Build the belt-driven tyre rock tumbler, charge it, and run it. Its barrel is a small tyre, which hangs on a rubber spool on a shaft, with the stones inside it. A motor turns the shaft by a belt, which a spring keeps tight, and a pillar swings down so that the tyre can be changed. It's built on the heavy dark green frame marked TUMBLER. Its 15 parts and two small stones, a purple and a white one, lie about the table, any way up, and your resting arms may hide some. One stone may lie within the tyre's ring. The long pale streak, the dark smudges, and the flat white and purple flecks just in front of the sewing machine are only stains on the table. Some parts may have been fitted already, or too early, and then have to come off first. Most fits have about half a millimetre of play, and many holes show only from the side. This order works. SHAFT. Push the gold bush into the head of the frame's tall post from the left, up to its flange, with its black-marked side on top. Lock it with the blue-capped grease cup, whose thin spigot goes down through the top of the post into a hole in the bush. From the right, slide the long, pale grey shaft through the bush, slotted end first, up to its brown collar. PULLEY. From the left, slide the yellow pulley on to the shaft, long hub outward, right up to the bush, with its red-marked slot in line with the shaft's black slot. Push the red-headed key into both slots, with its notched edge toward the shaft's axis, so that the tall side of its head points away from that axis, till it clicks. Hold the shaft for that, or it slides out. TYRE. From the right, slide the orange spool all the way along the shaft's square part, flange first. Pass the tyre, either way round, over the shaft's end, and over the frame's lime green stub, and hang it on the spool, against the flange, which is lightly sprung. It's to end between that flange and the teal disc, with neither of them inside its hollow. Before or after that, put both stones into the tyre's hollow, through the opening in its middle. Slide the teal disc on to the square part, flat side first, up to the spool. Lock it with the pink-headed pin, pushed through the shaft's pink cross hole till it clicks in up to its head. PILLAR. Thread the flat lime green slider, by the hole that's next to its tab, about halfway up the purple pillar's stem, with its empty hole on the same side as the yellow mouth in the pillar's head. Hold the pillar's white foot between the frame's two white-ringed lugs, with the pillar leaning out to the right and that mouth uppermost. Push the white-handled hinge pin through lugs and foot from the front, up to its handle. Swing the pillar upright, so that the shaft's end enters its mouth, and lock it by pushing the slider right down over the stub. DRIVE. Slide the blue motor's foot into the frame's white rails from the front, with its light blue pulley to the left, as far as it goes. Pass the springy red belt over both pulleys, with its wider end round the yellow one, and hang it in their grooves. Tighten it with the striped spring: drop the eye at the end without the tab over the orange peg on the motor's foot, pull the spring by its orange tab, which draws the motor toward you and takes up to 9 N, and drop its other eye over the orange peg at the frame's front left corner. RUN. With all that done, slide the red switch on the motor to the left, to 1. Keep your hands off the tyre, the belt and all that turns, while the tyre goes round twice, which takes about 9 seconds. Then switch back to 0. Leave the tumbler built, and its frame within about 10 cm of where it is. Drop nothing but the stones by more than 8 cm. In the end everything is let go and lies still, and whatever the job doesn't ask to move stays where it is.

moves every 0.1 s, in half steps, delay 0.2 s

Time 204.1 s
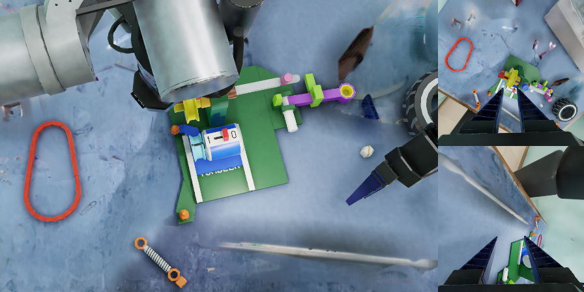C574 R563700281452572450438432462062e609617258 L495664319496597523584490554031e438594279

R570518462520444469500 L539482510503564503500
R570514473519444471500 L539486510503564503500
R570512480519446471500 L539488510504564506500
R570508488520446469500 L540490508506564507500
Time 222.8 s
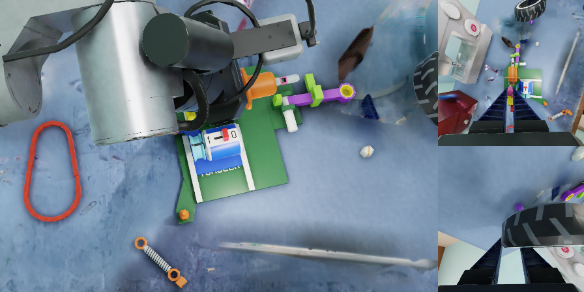C574 R614701329474585547414458528037e620604238 L512654318541585534526525407013e424601278

R413488500471524548490
R398486496468520549490
R390484492466520549490
R380478490468516545490
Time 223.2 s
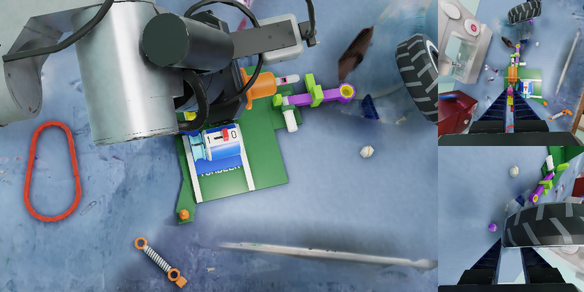C574 R595699328451580534440440554037e618607244 L512654318541585534526525407013e424601278

R377474489469512543490
R371474487470510539490
R374472485472508536490
R388474487479504530490
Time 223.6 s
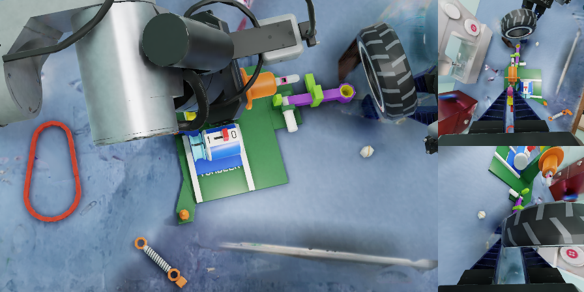C574 R570695325430568523467441574037e615610250 L512654318541585534526525407013e424601278

R403478487484502523490
R430484492489502515490e499518502
R450486496493500510490e501520498
R476492501
